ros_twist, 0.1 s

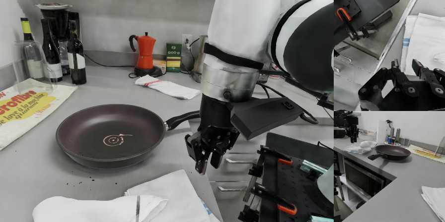R 326 186 98, 0 -1 -100, 52 85 -1, 38. Camera 280 534 389, 36 -82 -45, -90 -44 8

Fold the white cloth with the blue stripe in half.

twist: {linear: {x: 0.001, y: 0.006, z: -0.034}, angular: {x: 0.02, y: -0.03, z: -0.04}}
gripper: {position: 0.039}
